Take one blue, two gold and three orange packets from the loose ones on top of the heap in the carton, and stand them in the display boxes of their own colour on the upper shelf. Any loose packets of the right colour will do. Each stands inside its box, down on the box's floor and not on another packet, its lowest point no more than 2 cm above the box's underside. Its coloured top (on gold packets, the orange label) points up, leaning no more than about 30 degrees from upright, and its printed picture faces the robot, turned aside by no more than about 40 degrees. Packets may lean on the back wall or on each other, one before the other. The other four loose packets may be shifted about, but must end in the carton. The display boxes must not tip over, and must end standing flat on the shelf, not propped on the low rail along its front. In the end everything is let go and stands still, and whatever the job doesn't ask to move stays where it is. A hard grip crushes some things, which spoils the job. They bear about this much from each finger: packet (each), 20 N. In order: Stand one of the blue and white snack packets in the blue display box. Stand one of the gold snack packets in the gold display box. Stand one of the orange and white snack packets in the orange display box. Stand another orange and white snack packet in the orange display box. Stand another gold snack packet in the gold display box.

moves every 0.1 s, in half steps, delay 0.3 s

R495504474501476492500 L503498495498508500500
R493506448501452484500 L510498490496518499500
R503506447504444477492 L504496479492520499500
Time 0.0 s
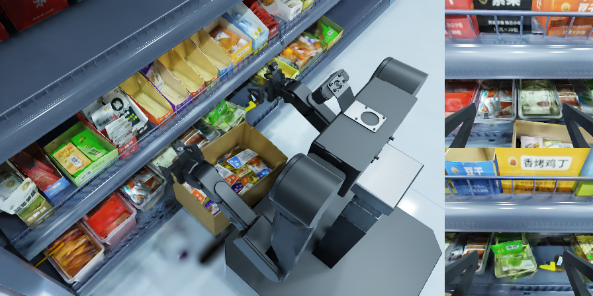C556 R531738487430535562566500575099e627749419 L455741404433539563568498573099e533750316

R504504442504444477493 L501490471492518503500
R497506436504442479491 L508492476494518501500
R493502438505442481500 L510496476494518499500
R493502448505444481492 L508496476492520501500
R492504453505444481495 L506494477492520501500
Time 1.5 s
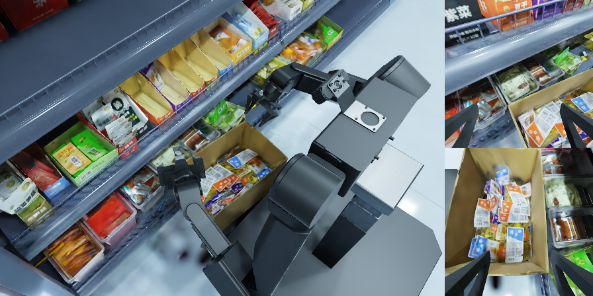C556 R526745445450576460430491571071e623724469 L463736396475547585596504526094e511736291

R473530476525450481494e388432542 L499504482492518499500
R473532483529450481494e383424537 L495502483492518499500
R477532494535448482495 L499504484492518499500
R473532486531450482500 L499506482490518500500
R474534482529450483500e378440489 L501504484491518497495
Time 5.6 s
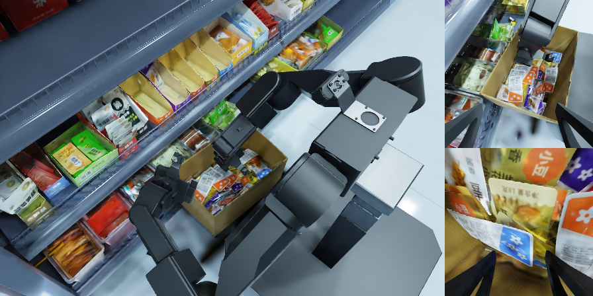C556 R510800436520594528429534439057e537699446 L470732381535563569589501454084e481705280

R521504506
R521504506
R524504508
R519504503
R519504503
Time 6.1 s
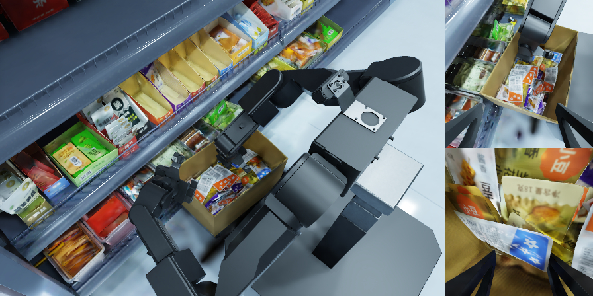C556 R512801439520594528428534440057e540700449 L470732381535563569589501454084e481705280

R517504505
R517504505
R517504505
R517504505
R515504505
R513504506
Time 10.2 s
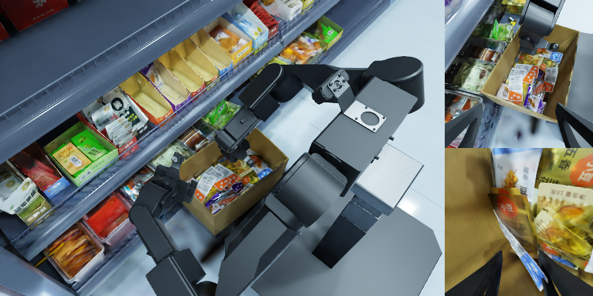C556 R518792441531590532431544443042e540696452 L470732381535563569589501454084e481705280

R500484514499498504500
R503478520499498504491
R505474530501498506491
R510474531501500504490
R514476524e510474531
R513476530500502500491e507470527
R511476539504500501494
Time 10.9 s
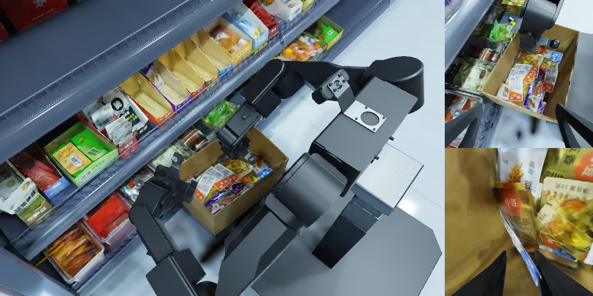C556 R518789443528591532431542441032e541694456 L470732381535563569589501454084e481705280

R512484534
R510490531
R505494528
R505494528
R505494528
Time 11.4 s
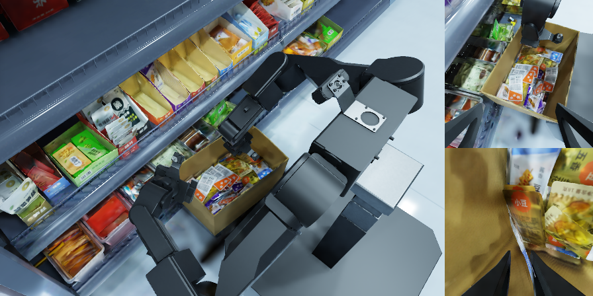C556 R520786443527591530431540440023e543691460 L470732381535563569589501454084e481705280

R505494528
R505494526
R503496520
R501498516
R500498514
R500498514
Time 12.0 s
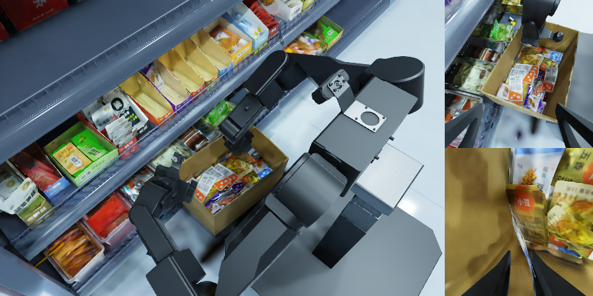C556 R521785444527591530431540439023e543690461 L470732381535563569589501454084e481705280

R498500511504502499495
R493500505504502497495
R488502502506502497495
R484504499506500499495
R483504497506500499495
R485506495506500497495e474492468
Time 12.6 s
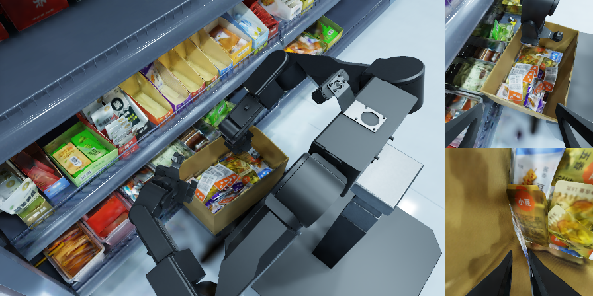C556 R521785445529591530431541440018e543690460 L470732381535563569589501454084e481705280

R487504496506500499495e477492474
R490500500504500499495
R489500494
R489500498
R487500496
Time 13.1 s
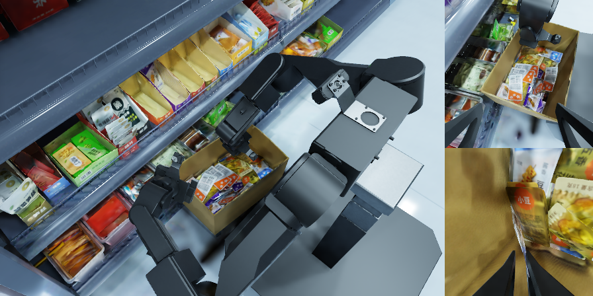C556 R520786445531589533432545442011e539689456 L470732381535563569589501454084e481705280

R489498498
R491498497
R491498497
R491498497
R491498497
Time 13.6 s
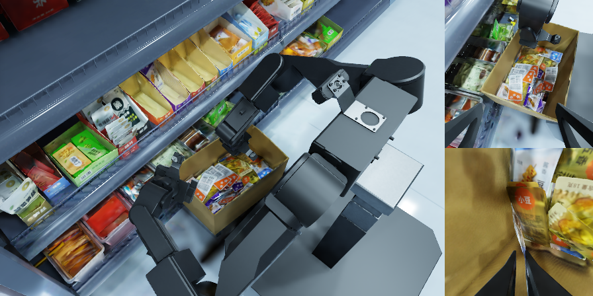C556 R520786445532589534433546442010e539689455 L470732381535563569589501454084e481705280

R493498497
R495498497
R497498496
R497500496
hold
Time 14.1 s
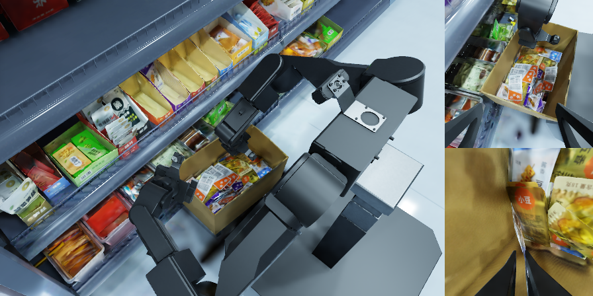C556 R519786445531589534432546443010e538688454 L470732381535563569589501454084e481705280

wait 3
R500498498501496496500
R501498496505494491500
R501496494506492489500
R503496493506494489500
R501492496505496491500
R501488492503498493500
R504486489503498493500e497500494
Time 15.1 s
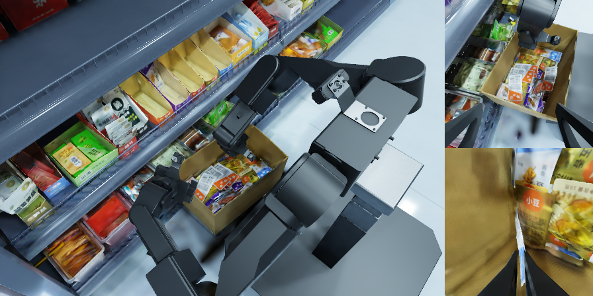C556 R518785444534586537437550441007e534686450 L470732381535563569589501454084e481705280

R508488486501498492500e499504494
R500500500500500500500
R500500500500500500500
R509502494
R513504496
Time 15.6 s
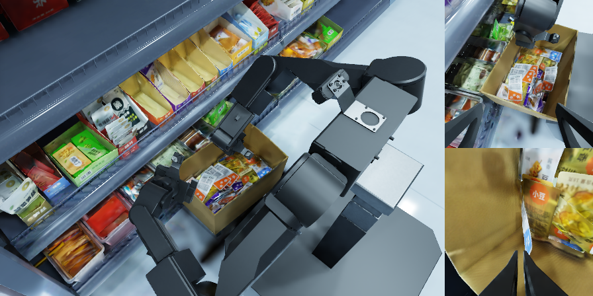C556 R515780445536584541439555443006e532684447 L470732381535563569589501454084e481705280

R513508494
R515508493
R515508493
R512506486497500496517
R511504480497500496517
R511510480497500496521
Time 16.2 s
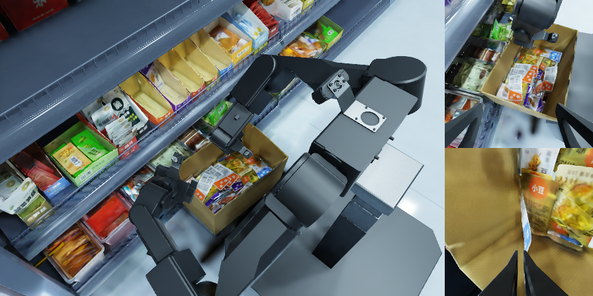C556 R514779445535584542438554443006e531683447 L470732381535563569589501454084e481705280

R511518480496500499512
R516528489498500498505
R526540495
R524532500
R521528504
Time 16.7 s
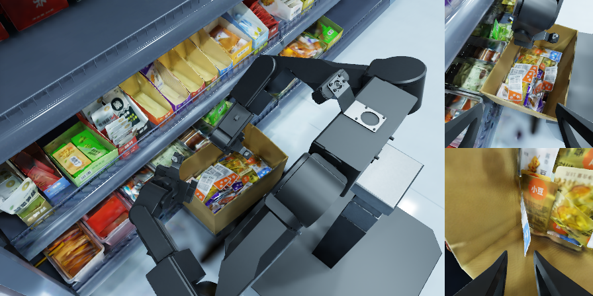C556 R514779444535584542438555443030e531683446 L470732381535563569589501454084e481705280

R522526510
R526530512
R528526509
R524524512e519528513
R524524510e519528513
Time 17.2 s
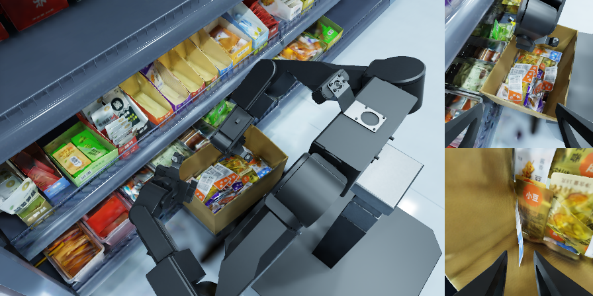C556 R515784443535584541438554442030e532687446 L470732381535563569589501454084e481705280

R533530500495504495500
R528526499495504495500
R523522504
R523518504
R525516504
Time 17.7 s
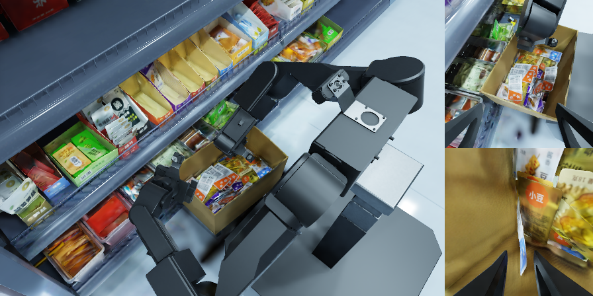C556 R517787446534584543439554442030e534690447 L470732381535563569589501454084e481705280

R523514502
R522514500
R520514500
R520514500
R516512501
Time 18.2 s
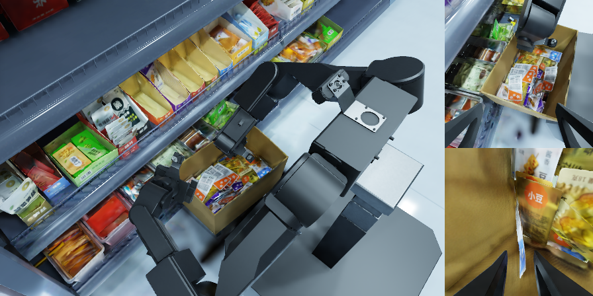C556 R517787446534584542438554442030e534690447 L470732381535563569589501454084e481705280

R511506502
R504502501
hold
hold
hold
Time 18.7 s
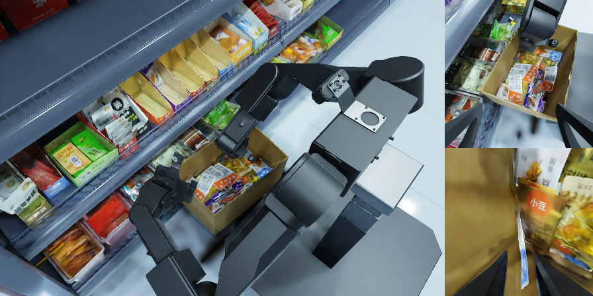C556 R519789446536584541439554443030e535692448 L470732381535563569589501454084e481705280

R498500500500500500495
R496502503500500500495
R495502505502498502495
R493500505502498502495
R494500499500500500495
R494500499500500500495
R493498497500500500495
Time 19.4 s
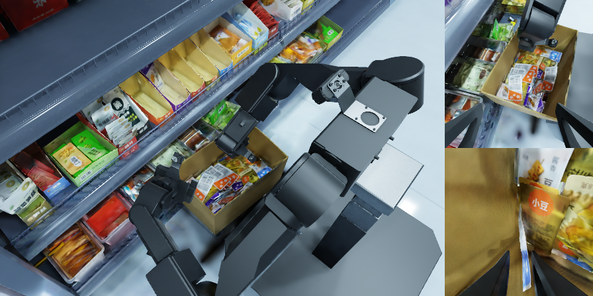C556 R519790447537584541439555443024e535692448 L470732381535563569589501454084e481705280

R493498495500498502495
R491496495500498502495e502502502
R493498493498498500495
R498500488496500501495
R501500494
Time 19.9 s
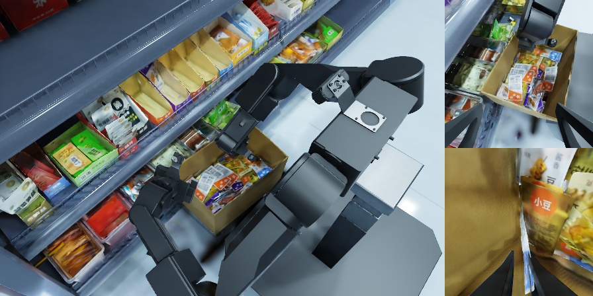C556 R519790448536583542439556443014e535692448 L470732381535563569589501454084e481705280

R497500496
hold
hold
hold
hold
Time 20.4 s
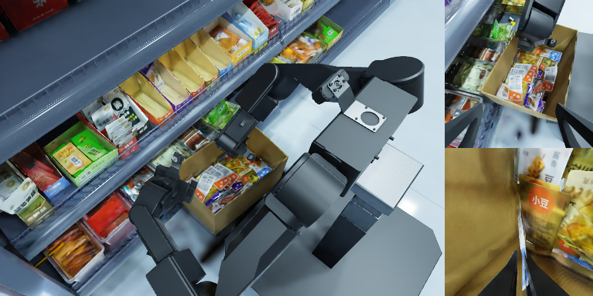C556 R519790448537584541439555443007e535692448 L470732381535563569589501454084e481705280

hold
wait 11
R500500500500500500505
R500500500500500500505
hold
hold
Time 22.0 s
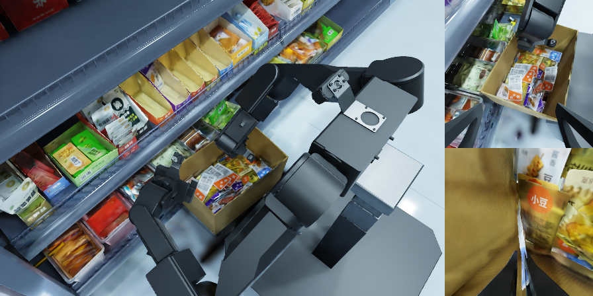C556 R519790447536584541439555443007e535692448 L470732381535563569589501454084e481705280

hold
hold
R500500500500500500496
hold
hold
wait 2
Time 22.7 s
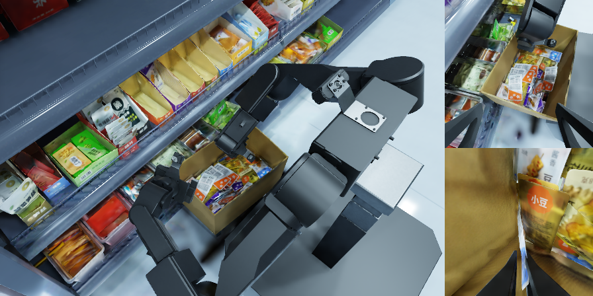C556 R519790447536584541439555443007e535692448 L470732381535563569589501454084e481705280

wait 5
R494482491
R491466481
R483456473
R476450470
R473428472495496507500
R479410475494496511500
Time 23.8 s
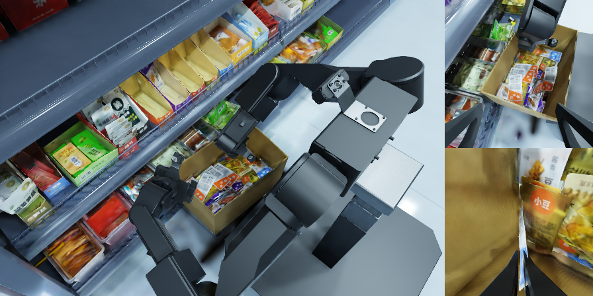C556 R519788446538583541438556444005e535691448 L470732381535563569589501454084e481705280

R480392489491494516500
R483384509493496518500
R496384511491500516500
R493386505491496516500e524392544
R497394494484508513500e522388535
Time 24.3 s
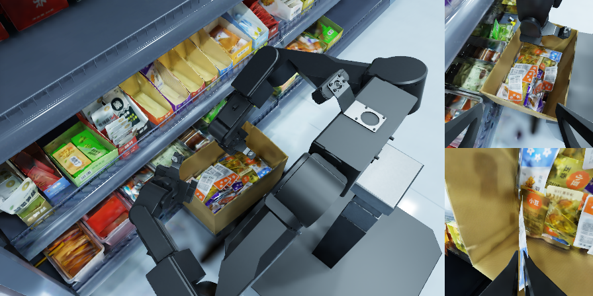C556 R516770438533588536436548440005e533676452 L470732381535563569589501454084e481705280

R496398501486516513500
R497428509483532509500
R497452507478546504500
R495476509478554500500e524458520
R489488518482558499500e524472520
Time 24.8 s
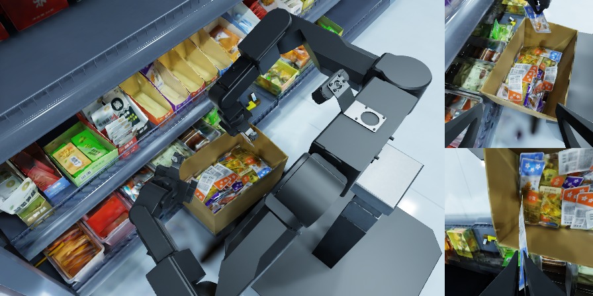C556 R516746436526594520425533442005e539654463 L470732381535563569589501454084e481705280

R490494526481560497500
R488498524481560497500
R492500522479562496500
R491502520481560495500e544522543
R492500522481560495500e554534553
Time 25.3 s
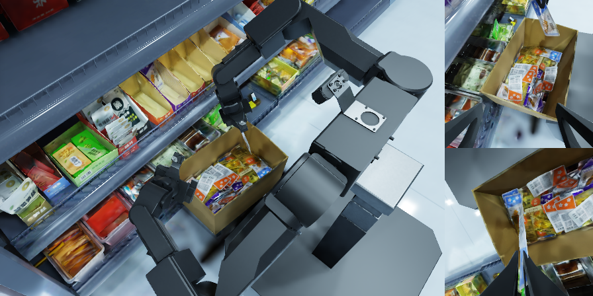C556 R516742432530594483407525474005e546648469 L470732381535563569589501454084e481705280

R492506514475560496500
R499508506473558495500 L522506531502508520500
R497504507475556494500e565542547 L546512563503516542500
R507508505474556492500e578556553 L578496594512526547500
R507508495470558493500 L585488599513530549500
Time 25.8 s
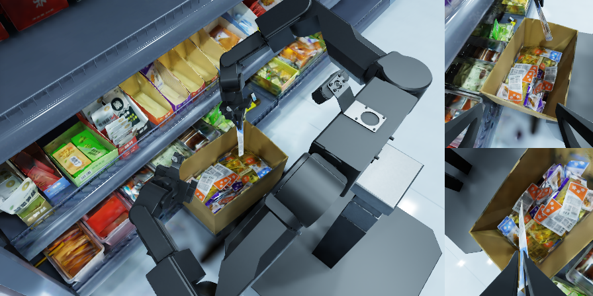C556 R513741433516586451406528519005e556653479 L470733381533566567589503454084e482706282

R510500488471554495500 L577492590511528551500
R506496487473552497500e577546533 L579494590511528549500
R512500488470552493500e585556532 L583494589510528547500
R511500484466552494500 L579494588509528549500
R507496484469552495500 L580492587510528547500
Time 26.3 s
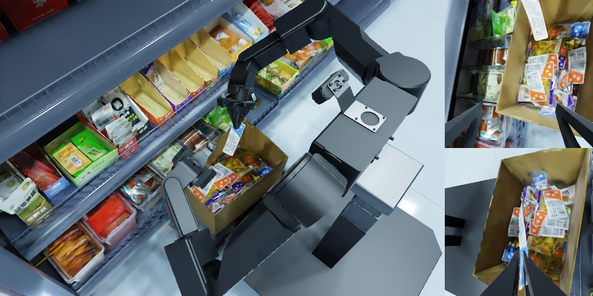C556 R511743435487573433428539557005e572662488 L481739399512576564571538441084e484722298

R503492485471552497500 L580494587510528547500
R509494484471550495500 L561488556508520525500e494506558
R511496482471552495500 L535482524507510505500e477486518
R509496482471552495500e562548503 L495488497501504506500
R513494479469550495500e561552499 L491496494
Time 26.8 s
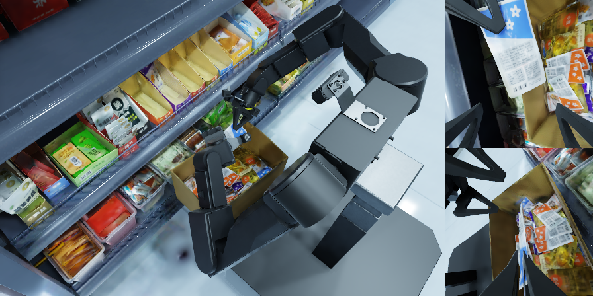C556 R509744434454557432464558573005e588673493 L497742418493575566537563432084e489733319

R511492482478528500500 L498492500
R511490484492504499500 L496492501
R499488496 L498492500
R498488498 L498494500
R500490498
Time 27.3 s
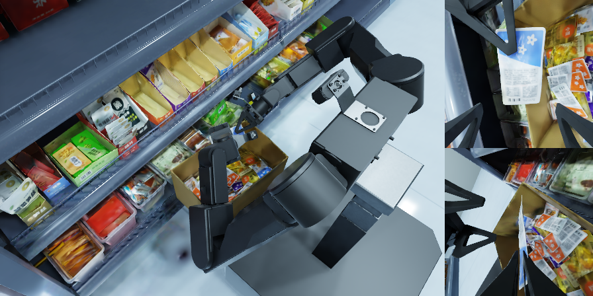C556 R511745432431546444494573568005e599682494 L499741420495574567535564431084e487732321

R500490498
R500492498
R500494500
R500496502
R499498504
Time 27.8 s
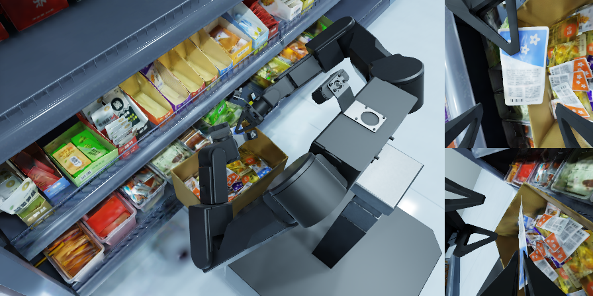C556 R511745432431546444494574567005e599682494 L499740420494574567534565432084e486732321

R499498504
R499498504
R498498502
hold
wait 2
L500520512500500498500
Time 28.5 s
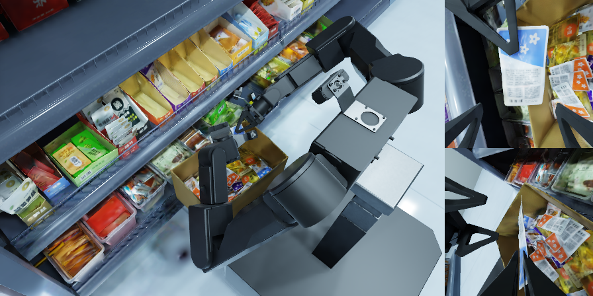C556 R511744432431546444494574567005e600682494 L499740420494574567534565432084e486732322

L498536523499500496500
L507536519496500491500
L507540519496498491500
L508538523499500492500e504504511
L510538521497500492500e502502514
L508532511495500495500
L502524514
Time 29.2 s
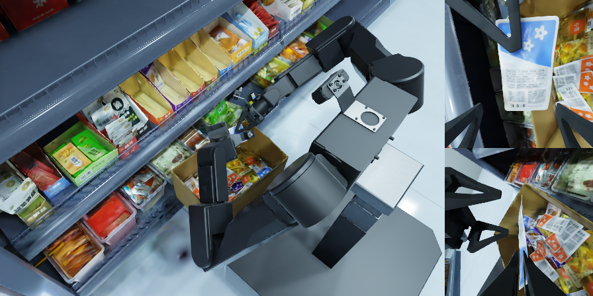C556 R511744432431546444494574567005e600682494 L497744424494573569534566433084e486732322

L503522516
L505522517
L507522517
L507522517
L507520515
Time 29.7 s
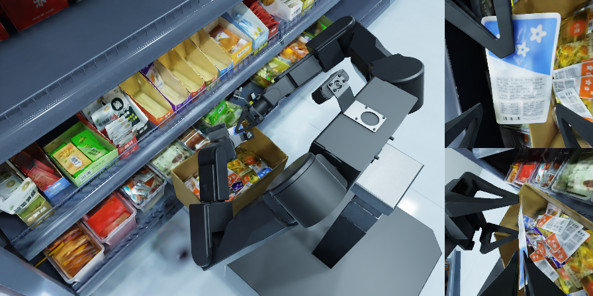C556 R511744432431546444494574567005e600682494 L497749426495573568534565432084e486732323

L506514513
L506510511
L506510509
L506510509
L507510507
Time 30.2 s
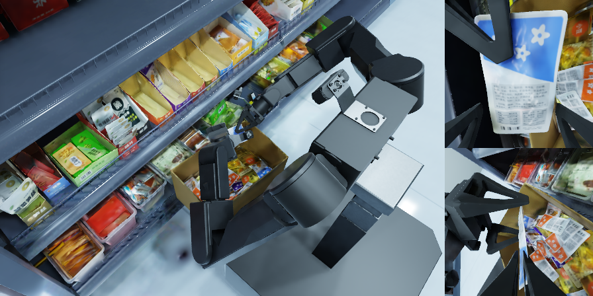C556 R511744432431546444494574567005e600682494 L497751428495574568535565432084e487732325

L507508507
L505506505
L502506502
hold
hold
hold
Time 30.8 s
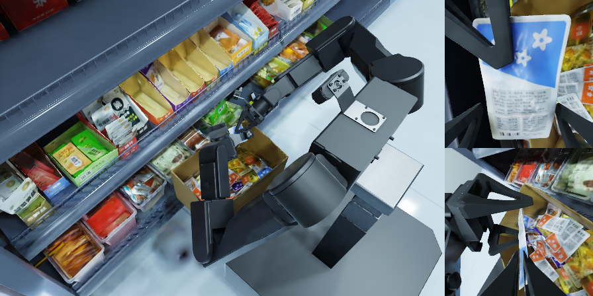C556 R511744432431546444494574567005e600682494 L498752428496574567536564432084e487733326

hold
L500500500500500500495
L502500500500500500495
L500500500500500500495
L502500500500500500495
L502500500498500500495
L502500500500500500495
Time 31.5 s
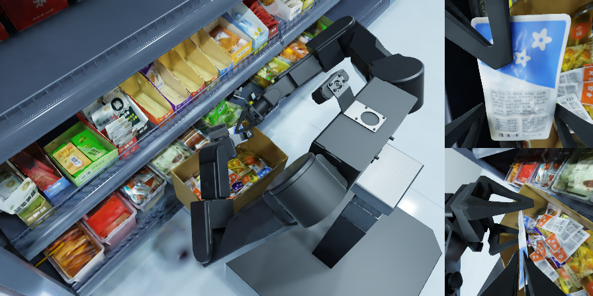C556 R511744432431546444494574567005e600682494 L498752429496574567536564432079e487733326

L500500502500500500495
L500500498500500500495
L500500498500500500495
L500500498500500500495
L500500498500500500495
